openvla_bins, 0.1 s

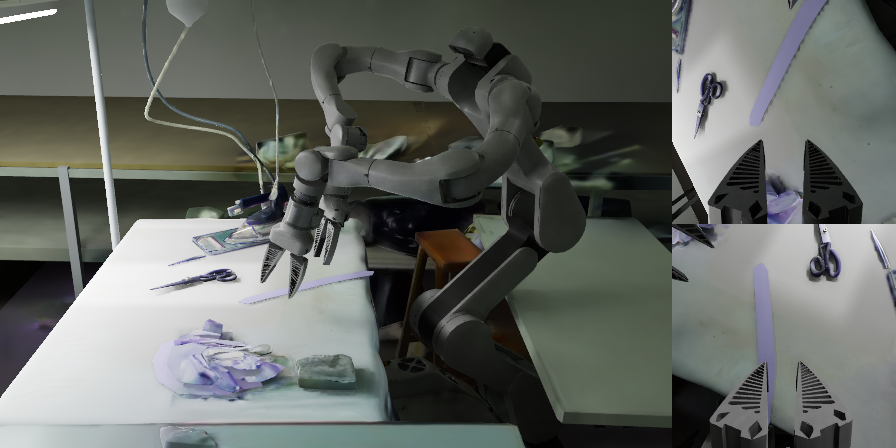R -38 88 1990, -21 95 24, -44 -31 84, 53. L -142 150 1763, -30 86 41, 84 44 -32, 72. Camera 826, 0 -94 -34

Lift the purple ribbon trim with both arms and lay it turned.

140 129 130 130 132 128 114 125 126 134 124 135 129 140
